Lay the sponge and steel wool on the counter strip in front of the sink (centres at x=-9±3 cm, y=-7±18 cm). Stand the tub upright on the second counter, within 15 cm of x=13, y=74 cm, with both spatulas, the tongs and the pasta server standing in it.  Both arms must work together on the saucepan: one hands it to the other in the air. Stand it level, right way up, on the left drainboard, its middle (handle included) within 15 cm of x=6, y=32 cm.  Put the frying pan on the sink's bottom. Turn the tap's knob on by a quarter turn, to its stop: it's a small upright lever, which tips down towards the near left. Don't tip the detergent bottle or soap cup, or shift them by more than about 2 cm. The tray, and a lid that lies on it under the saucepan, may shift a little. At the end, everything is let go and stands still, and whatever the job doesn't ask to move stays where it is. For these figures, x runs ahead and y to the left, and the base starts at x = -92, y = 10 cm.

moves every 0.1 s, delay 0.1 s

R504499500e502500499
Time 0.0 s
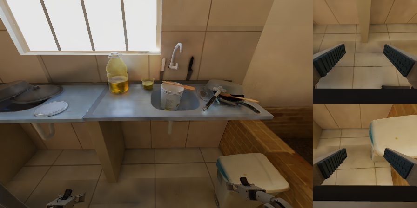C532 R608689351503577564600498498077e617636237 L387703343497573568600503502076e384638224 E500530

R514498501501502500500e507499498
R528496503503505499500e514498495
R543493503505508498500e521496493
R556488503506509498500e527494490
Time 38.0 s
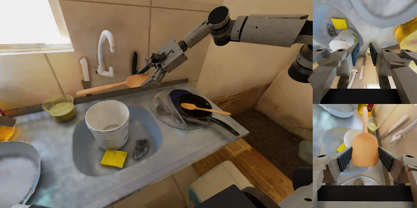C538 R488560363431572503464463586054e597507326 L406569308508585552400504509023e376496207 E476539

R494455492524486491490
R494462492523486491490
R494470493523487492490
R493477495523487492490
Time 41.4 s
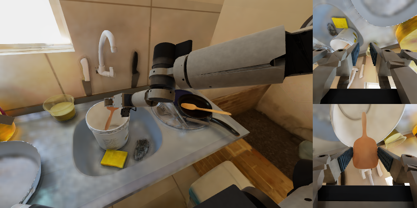C538 R462588356447560560416470455054e553502287 L406568308509585552401505509023e374496207 E476539

R500503500
hold
hold
hold
R500500500500500500522
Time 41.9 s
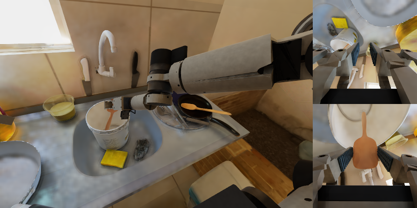C538 R462591356447560560416470455054e551504287 L406568308509585552401505509023e374496207 E476539

R500500500500500500522
R500500499500500500520
R500500499500500500506
R504485496
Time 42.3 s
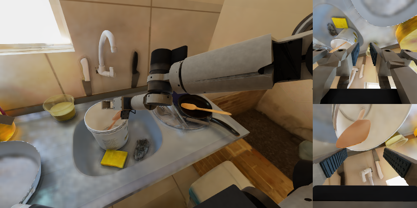C538 R462590356447560560416470455075e552503286 L406568308509585552401505509023e374496207 E476539

R507470492
R520463492496504502500
R532462494493508504500
R547477502489515507500
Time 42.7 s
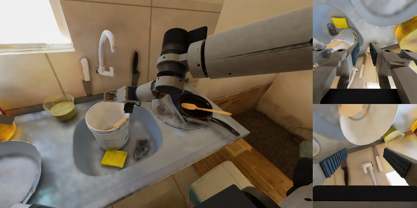C538 R469578353449562560414467460075e561496286 L406568308509585552401505509023e374496207 E476539

R558493509484521509500
R562498513483522510500e543486509
R562498513483522510500
R562498512483522510500
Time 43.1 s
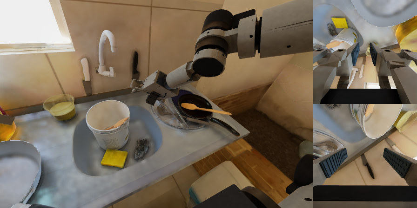C538 R494575357458569559413450497075e579489288 L406568308509585552401505509023e374496207 E476539

R562498512483522510500
R562500512482522510500
R562502512482523510500
R562504512483523510500
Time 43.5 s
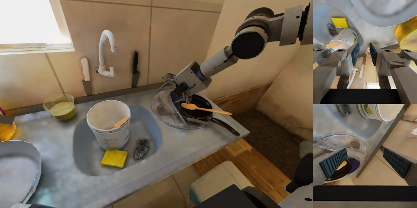C538 R521575362466579551428443539075e600487292 L406568308509585552401505510023e374496207 E476539

R561506512483522510500
R561509511483522510500
R561510511483522510500
R561512512483522510500
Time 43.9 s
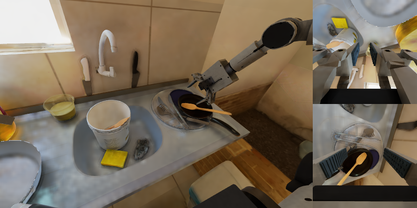C538 R552579367469587539460451578075e623492296 L406568308509585552401505510023e374496207 E476539

R560513512483522510500
R559515511483522509500
R559516512483522509500
R560516512484522510500
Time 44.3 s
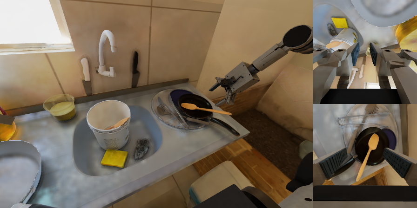C538 R577586371467591526495471596075e639501299 L406568308509585552401505510023e374496207 E476539

R560516511484522510500
R559516511483522510500
R559517512483522509500
R534510507491512505500
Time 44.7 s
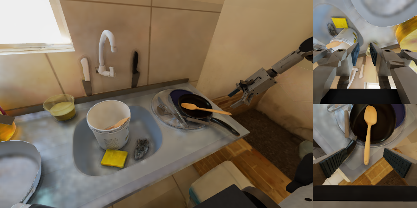C538 R600592375461591516526494596075e648509301 L406568308509585552401505510023e374496207 E476539

R508503502498503501500
hold
hold
hold
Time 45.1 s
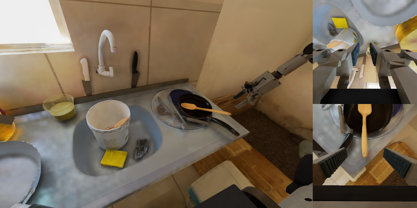C538 R605594376460591514533500594075e650513304 L406568308509585552401505510023e374496207 E476539

hold
R496512501500499500473
R493525502500498501473
R492532501500498501480
R492534501500498501500
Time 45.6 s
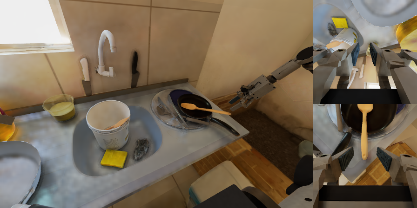C538 R603601377459590514531500595050e650514306 L406568308509585552401505510023e374496207 E476539

R495529500
R497525499
R498513499
R500503499
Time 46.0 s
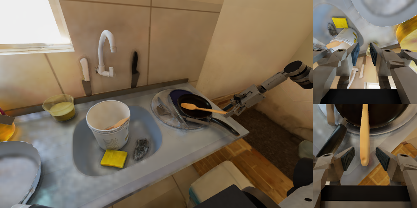C538 R601612378458590513530500595048e651518309 L406568308509585552401505510023e374496207 E476539

hold
hold
R500500500500500500460
R500500500500500500460
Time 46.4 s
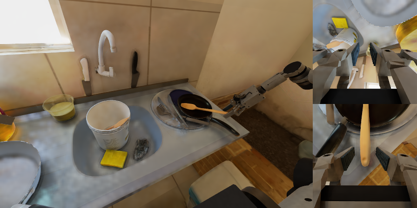C538 R601612377458590513530500595043e651518309 L406568308509585552401505510023e374496207 E476539

R500500500500500500464
R500500500500500500481
R500500500500500500481
R500500500500500500481
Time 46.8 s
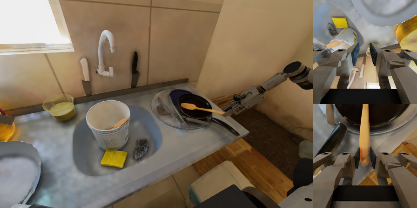C538 R601612377458590513530500595020e650517309 L406568308509585552401505510023e374496207 E476539

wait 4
R500484500
R500469500
R491458499503498498490
R483452497505496496490
R471455494508493494490
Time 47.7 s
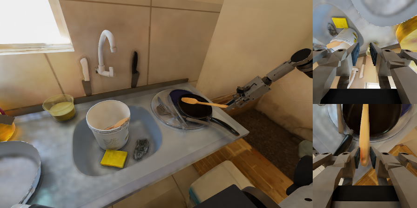C538 R599598377460591514528498596020e648512305 L406568308509585552401505510023e374496207 E476539

R462459492511490493490
R459460490512489492490
R458461490512490492490
R458461489511490492490
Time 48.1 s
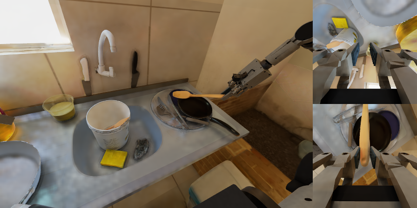C538 R583580373467592523512480597020e638501299 L406568308509585552401505510023e374496207 E476539

R458461489511490492490
R458462490511490491490
R458462490511490491490
R457463490512489491490
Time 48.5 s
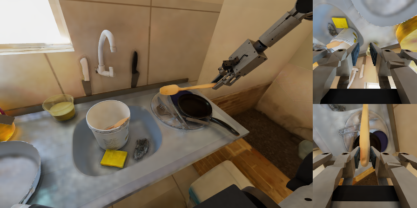C538 R564564369475591534494464593020e624491292 L406568308509585552401505510023e374496207 E476539

R457464489513488491490
R455467489514487490490
R453469490514487490490
R451474490516486489490
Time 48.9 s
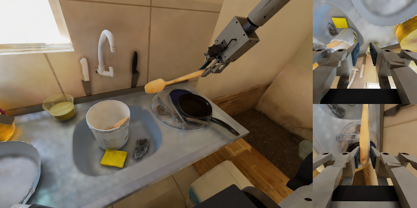C538 R545549365480586547471449581020e608485284 L406568308509585552401505510023e374496207 E476539

R449478490517484487490
R450484490518484486490
R451489491518484487490
R452492491518483487490
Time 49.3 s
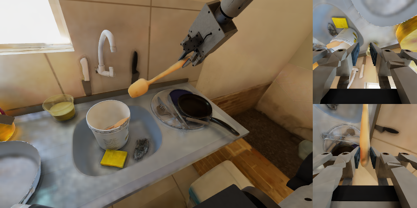C538 R521539361482573566440439552020e590484274 L406568308509585552401505510023e374496207 E476539

R453493492518483487490
R453494491518484486490
R452494491518484486490
R453495491518483487490
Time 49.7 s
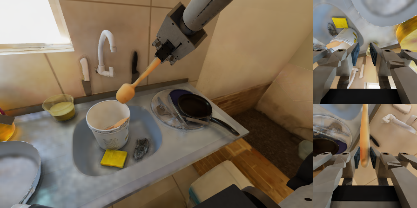C538 R503536358478559578421442521020e578486268 L406568308509585552401505510023e374496207 E476539

R453495491518483487490
R453494491518484486490
R452494491518484487490
R473498495510491493490
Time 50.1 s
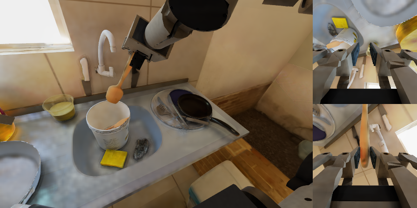C538 R482533355467541585410459485021e567491262 L406568308509585552401505510023e374496207 E476539

R495501499
hold
Re501499504
R501511492
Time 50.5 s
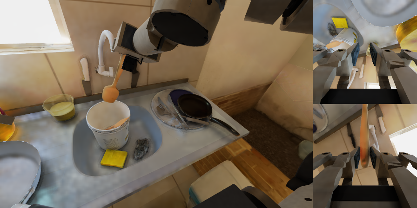C538 R478533354465538586409464479021e564493261 L406568308509585552401505510023e374496207 E476539

R502523484
R496535492
R490544501
R488548505
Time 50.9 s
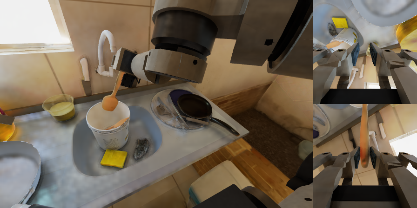C538 R476545351465538586410463479021e560495258 L406568308509585552401505510023e374496207 E476539

R487548506
R487548506
R485549504
R486543503
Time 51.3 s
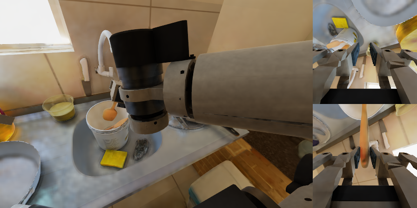C538 R471565354466537586409464479021e550502266 L406568308509585552401505509023e374496207 E476539

R488537502
R490530502
R491526501
R492525502
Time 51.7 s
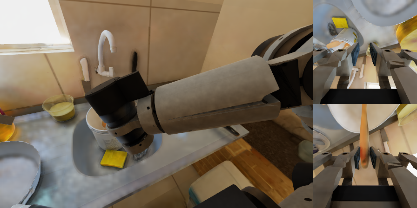C538 R467579356465538586409464479021e544509283 L406568308509585552401505509023e374496207 E476539

R492525502
R495514500
R497504499
R498499500
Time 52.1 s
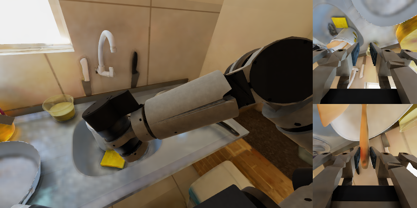C538 R465587356465538586409464479021e540515291 L406568308509585552401505509023e374496207 E476539

R499498500
R499498500
R498499500
hold
hold
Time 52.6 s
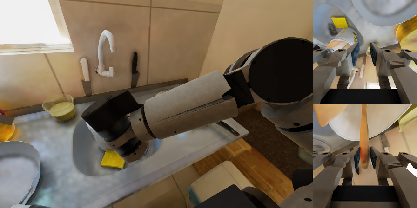C538 R465587356465538586409464479021e540516292 L406568308509585552401505509023e374496207 E476539

hold
R500499500500500500537
R500499500500500500537
R500500500500500500531
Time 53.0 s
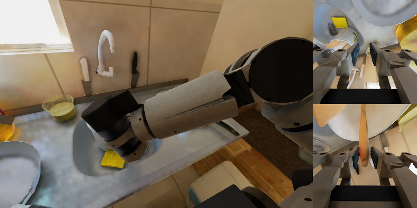C538 R465587356465538586409464479034e541516292 L406568308509585552401505509023e374496207 E476539

R500500500500500500512e502503513
R503485493e508494511
R505473486
R513467487497505505500
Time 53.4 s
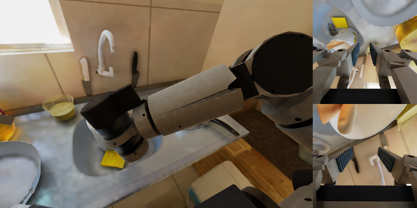C538 R466583354465538585409464479056e543514294 L406568308509585552401505509023e374496207 E476539

R521467488495510511500
R526481495493514517500
R529495501491518521500
R530500503490519521500
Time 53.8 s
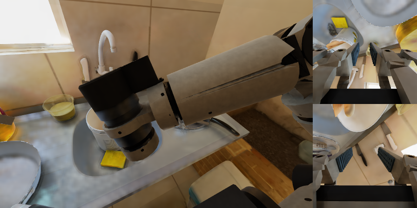C538 R475574350473541587417445499056e548506291 L406568308509585552401505509023e374496207 E476539

R530500503489519521500
R530500503490519521500
R530500503490519522500
R530500503490519522500
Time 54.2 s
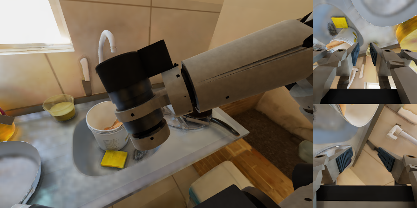C538 R489575351484548586444424532056e553503293 L406568308509585552401505509023e374496207 E476539

R531500503490519521500e520487504
R531503503490519521500e521487503
R531504504490519521500
R530507503490519521500
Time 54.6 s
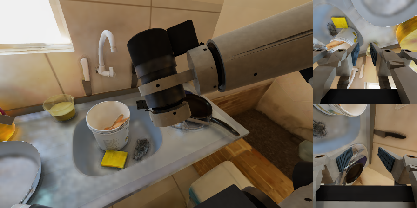C538 R504578351492559580490419558056e563497297 L406568308509585552401505509023e374496207 E476539

R530508503490519521500
R531510503490519521500
R531512503490519521500e530491508
R531514504490519521500e532492507
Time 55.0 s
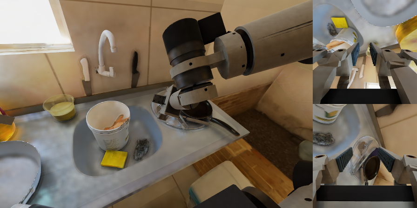C538 R515582352493568573529431567056e574495301 L406568308509585552401505510023e374496207 E476539

R531515504490519521500
R531516503490519521500
R531516503490519521500
R531516503490519520500
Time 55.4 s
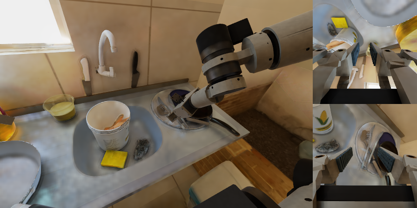C538 R528590352490577563568459561056e589492305 L406568308509585552401505510023e374496207 E476539

R531516504490519520500
R531516504490518521500
R531516503490518521500
R518509502495510511500e523501497
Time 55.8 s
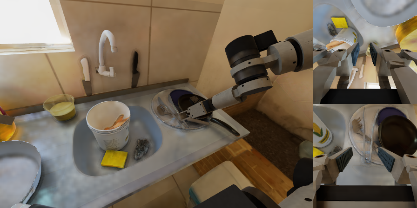C538 R542598353479582554593499537056e606493308 L406568308509585552401505510023e374496207 E476539

R506501501e503498495
R501499501
hold
hold
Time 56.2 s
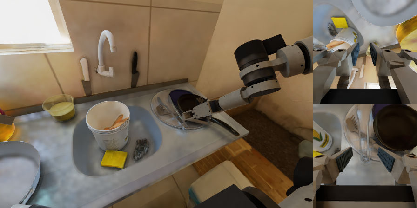C538 R543599353479582553594501535056e611493307 L406568308509585552401505510023e374496207 E476539

hold
hold
hold
hold
